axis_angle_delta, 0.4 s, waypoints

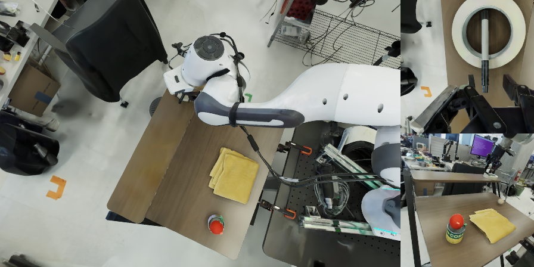R 825 -104 190, 25 4 -97, -97 2 -25, 47. Camera 643 166 949, 9 -21 -97, -92 -38 0

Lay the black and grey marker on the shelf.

position: 0.7 0.0 -1.7; rotation: -0.63 -0.27 -0.73 1.6; gripper: 4.7
